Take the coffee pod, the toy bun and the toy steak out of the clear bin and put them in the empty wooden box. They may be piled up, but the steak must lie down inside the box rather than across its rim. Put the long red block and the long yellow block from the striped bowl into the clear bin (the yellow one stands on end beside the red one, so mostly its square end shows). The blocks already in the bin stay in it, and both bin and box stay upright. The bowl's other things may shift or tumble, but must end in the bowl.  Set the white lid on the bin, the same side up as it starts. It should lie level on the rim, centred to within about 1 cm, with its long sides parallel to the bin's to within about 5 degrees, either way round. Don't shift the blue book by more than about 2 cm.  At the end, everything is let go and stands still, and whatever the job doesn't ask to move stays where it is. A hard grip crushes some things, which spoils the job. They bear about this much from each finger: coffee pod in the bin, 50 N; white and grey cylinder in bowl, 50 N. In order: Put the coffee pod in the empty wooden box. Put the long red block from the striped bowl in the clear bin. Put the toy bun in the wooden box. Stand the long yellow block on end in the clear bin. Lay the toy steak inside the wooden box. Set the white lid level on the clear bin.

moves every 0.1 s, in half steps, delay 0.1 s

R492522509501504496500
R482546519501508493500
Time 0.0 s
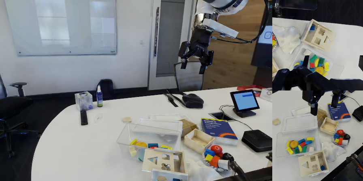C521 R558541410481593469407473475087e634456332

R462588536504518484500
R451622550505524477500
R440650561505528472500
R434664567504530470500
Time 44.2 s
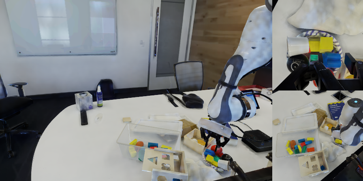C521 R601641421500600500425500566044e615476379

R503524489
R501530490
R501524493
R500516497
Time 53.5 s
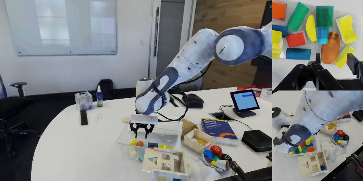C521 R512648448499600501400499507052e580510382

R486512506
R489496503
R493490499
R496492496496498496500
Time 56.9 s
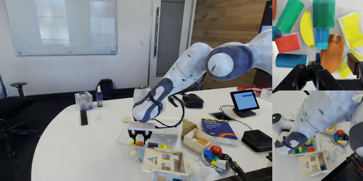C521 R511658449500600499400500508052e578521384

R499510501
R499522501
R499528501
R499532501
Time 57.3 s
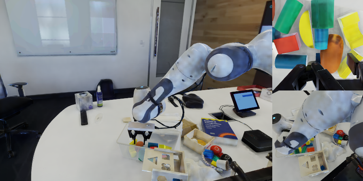C521 R511659449500600499400500509052e578522384

R499528501
R497524503
R497522503
R497520503
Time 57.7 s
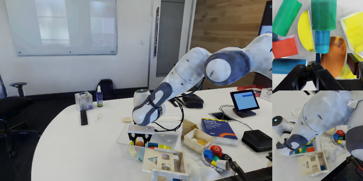C521 R511664449500600499400500509052e577525385

R497520503
R499520501
R499516501
R499510501
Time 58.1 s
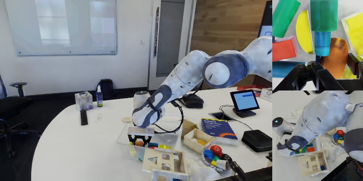C521 R511666449500600499400500509052e577528385

R497504503
hold
hold
hold
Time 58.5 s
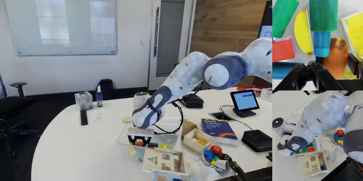C521 R511667449500600499400500509052e577529385

hold
hold
hold
R503500500500500500460
R503500500500500500460
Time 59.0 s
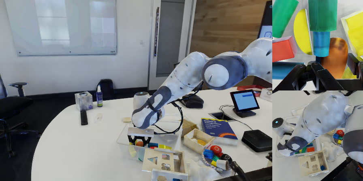C521 R511667449500600499400500509052e577529385

R501500499500500500460
R501502499500500500460
R503504497500500500461
R504504496500500500462
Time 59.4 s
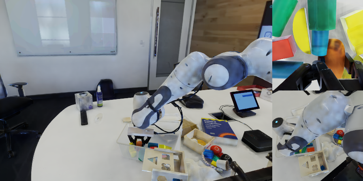C521 R510667450500600500400500509038e577529385

R504504496500500500462
R504504496
R504504496
R504504496
R504504496
R504504496
R508480491
R514456489
R514408489
R511362489
R513318490499506499490
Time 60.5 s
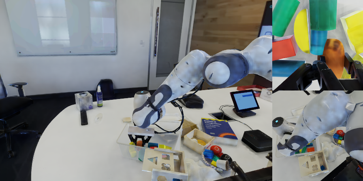C521 R511664450499600500400499510037e578525385

R520292486497512497490
R555292481496522496490
R586302478496530496490
R633342479496534496490
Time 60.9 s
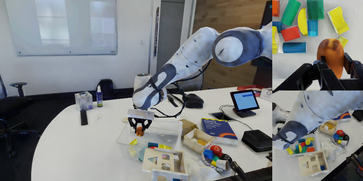C521 R511639453498600502401498517036e581507381

R665374480496536496490
R691418480494534497490
R698446481496532499490
R695464484497530500490
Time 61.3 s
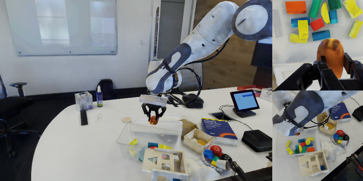C521 R532623455500600501406500534035e591489377

R691472485499528501490
R684474487497526503490
R679474488499524504490
R675478492499522504490
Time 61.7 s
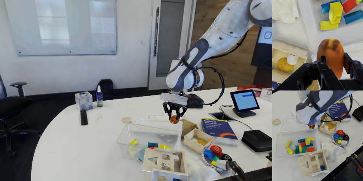C521 R562622456502600500413502550035e601481377

R674482494500522506490
R667502495500524506490
R663520497501526504490
R631554497501526504490
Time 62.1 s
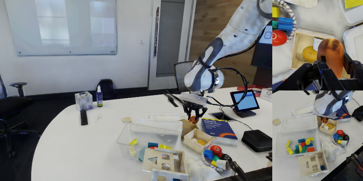C521 R590624458501600499422502563035e610477378

R603582497501526504490
R557588499500522503490
R521588501500516503490
R496558504500506503490
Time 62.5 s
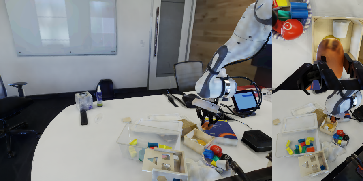C521 R607633457501600499433501574035e614480383

R483528511
R482506516
R483492517
R485498516
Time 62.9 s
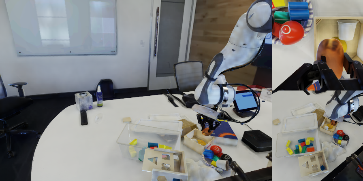C521 R608641456501600499435502576035e612485388

R487510510
R493522504
R497530500
R499526501
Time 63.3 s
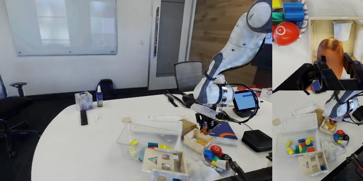C521 R607642458500600500436500577035e612485388

R500520503
R499510504
R497504503
R497502503
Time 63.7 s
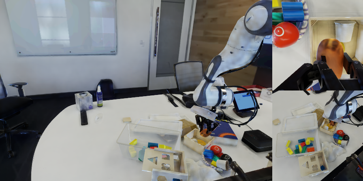C521 R607644457500600499436501577035e612487390

R497502503
hold
hold
hold
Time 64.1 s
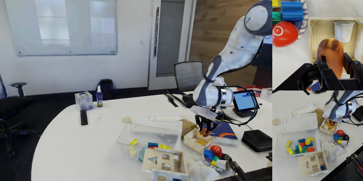C521 R607644458500600499435500576035e612487390

hold
hold
hold
R497516497501504499490
R496532496501508499490
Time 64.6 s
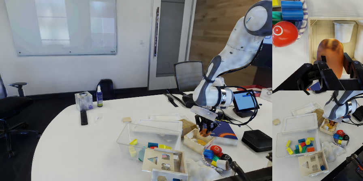C521 R607645458500600500435500576034e612488391

R496548493500510500490
R496560493500512500490
R501558493500510500490
R507554496501508499490
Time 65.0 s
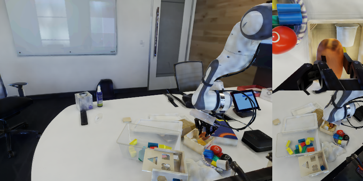C521 R606651456499600500437500578034e611492393

R506536500
R503518503
R499506504
R497498503
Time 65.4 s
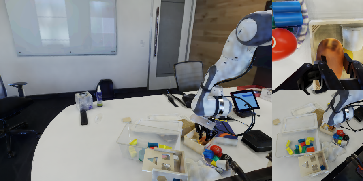C521 R607657456500600500438500579034e611496396

R497504503
R497514500
R499524499
R500530500
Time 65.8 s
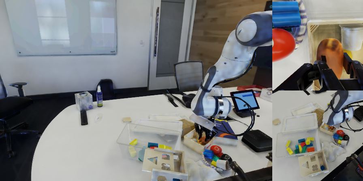C521 R607657456500600500438500579034e611497396

R500526500
R500516503
R500508503
hold
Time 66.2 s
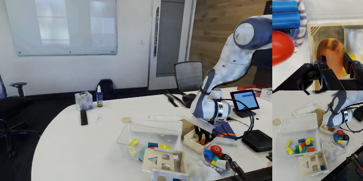C521 R607661456500600500438500579034e611499398

hold
R499500501500502500514
R499500499500502500511
R499500499499502499511
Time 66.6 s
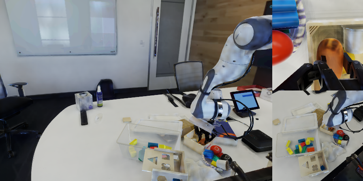C521 R607661456500600500439500579036e611500398

R499500499499500499506
hold
hold
hold
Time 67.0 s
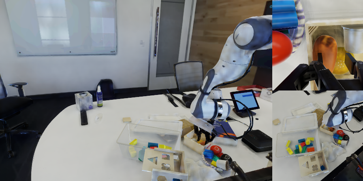C521 R607661456500600501439499579045e611500398

R500480497
R500458497
R501418499499494499500
R500378497497488500500
R487346504497472500500
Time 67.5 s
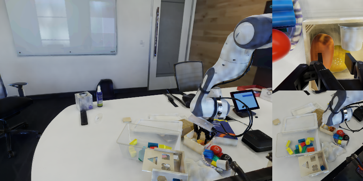C521 R606657458500600501439499579045e610497396

R477328509497456500500
R455344529497446500509
R437370547496440499509
R420416570497444497507
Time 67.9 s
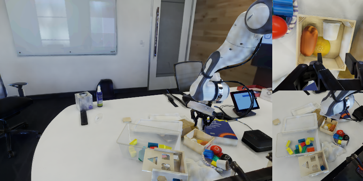C521 R602639463499600501428498569046e611486388

R409454593497450497500
R411488600499454496500
R415510601499458496500
R437528584497458494500
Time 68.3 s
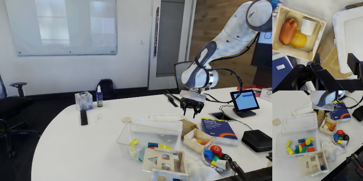C521 R585626476498600501412498548054e610486387

R457536567497460494500
R481530543499470496500
R496520527499480496500
R506508517499486496500
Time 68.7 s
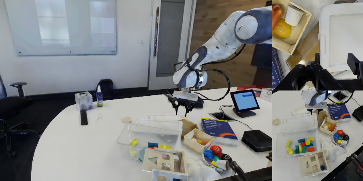C521 R577630484499600500406499535054e606494392

R509500511499490499500
R510506507499490499500
R510514504499492499500
R509524503499494499500
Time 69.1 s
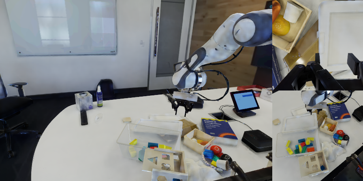C521 R577631486499600500405499532054e606496394

R506530503
R503524503
R503516506
R501506507
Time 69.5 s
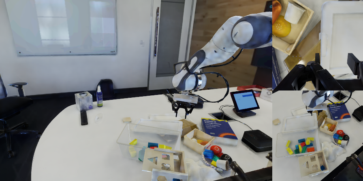C521 R578634485500600499405500532054e606498395

R502502510
R501500507
R503500506
R501502504
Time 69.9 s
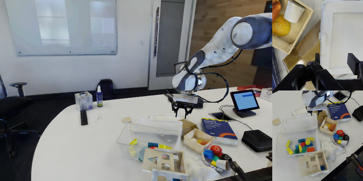C521 R578635485500600499405500531054e606498395

hold
hold
hold
hold
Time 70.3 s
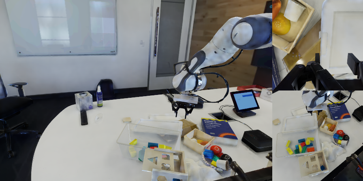C521 R578635486500600500405500530054e606499395

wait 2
R500520497
R500542494
R501564493
R500576492
R499566496
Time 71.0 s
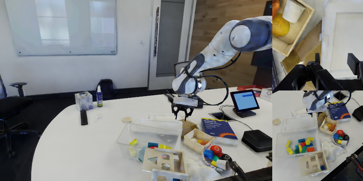C521 R578640485500600500404500529054e606501396

R497550500
R496536504
R497528506
R497526506
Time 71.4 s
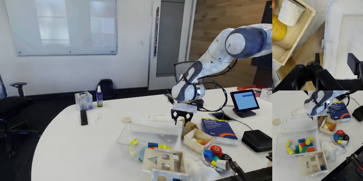C521 R579649484501600500404501529054e605507399

R497528503
R497530503
R497530503
R497530503
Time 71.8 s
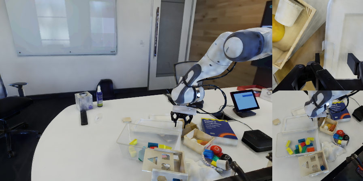C521 R579653484501600500404501529054e604510400

R497530503
R497522503
R496514501
R494506503
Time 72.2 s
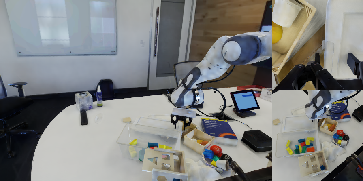C521 R579657484501600500404501529054e604513401

R496500501
R496500501
hold
R497502500499502501460
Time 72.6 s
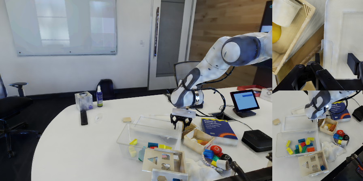C521 R579657485501600500404501529054e604513401

R499502499499502501460
R499504499499502501460
R500506497499502501460
R501508496497500500467
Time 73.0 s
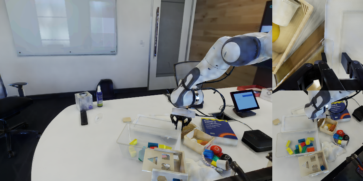C521 R578656485500600501405500530029e604513401

R501508493497498500474
R501508493499498499474
R501508493499498499474
R501508493
R501508493
R501508493
R501508493
R501488496
R503466500
R503444503
R506422506
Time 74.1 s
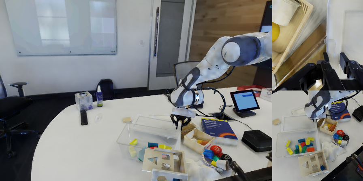C521 R578656486500600501405499530026e604513401

R506388508
R509360508
R507336493
R507322476
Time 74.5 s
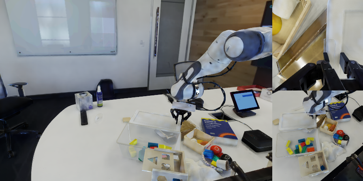C521 R578648488499600501404499530026e605509400

R498342428
R489368386
R480410349497498494490
R478442328497498494490
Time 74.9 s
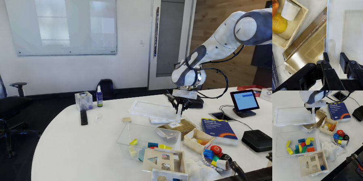C521 R575628487497600501404497529026e607495393

R478462325500500494490
R481470328504500496490
R483474332506500494490
R483474335507500496490
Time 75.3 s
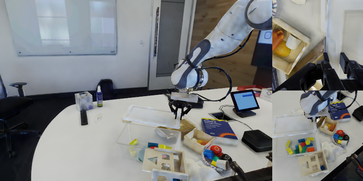C521 R567624462498600497403499526026e604483381

R486488346507500496490
R489504360506500497490
R497520397506502497490
R503532431506502497490
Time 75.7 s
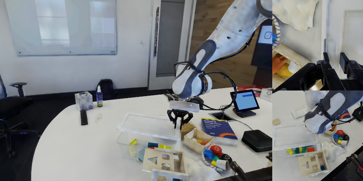C521 R562627441500600498403500525026e602477373

R510518465506504500490
R511504486506504500490
R508494494506504500490
R506488497
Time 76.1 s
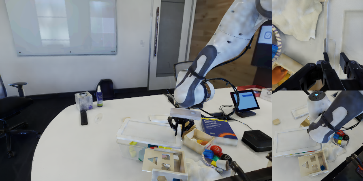C521 R562632434500600498403501524026e600478373

R506486497
R507486496
R507496496
R507504493
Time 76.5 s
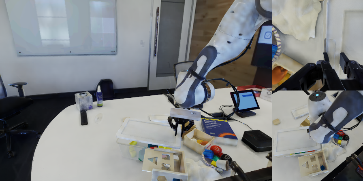C521 R562632435500600499403500526026e600478373

R506512494
R503518497
R501516499
R499514501
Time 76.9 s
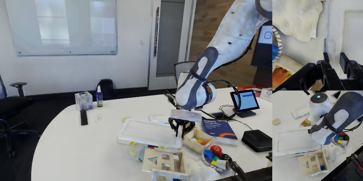C521 R563633434500600500403500526026e600478373

R499510501
R497508503
R497506503
R497506503
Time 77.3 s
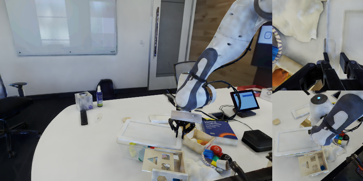C521 R563634434500600500403500526026e600479373

R499506504
R499504504
R499502504
R499500504
R499500504
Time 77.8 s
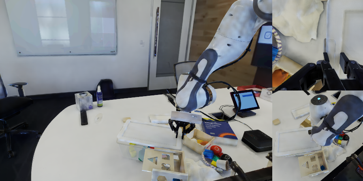C521 R563635434500600500403500526026e600479374

R497500503
hold
hold
hold
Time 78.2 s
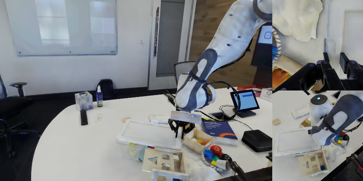C521 R563635434500600500403500526026e600479374

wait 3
R500502494
R497504489
R497506489
R498508490
R500510494
R501514496
R501516499
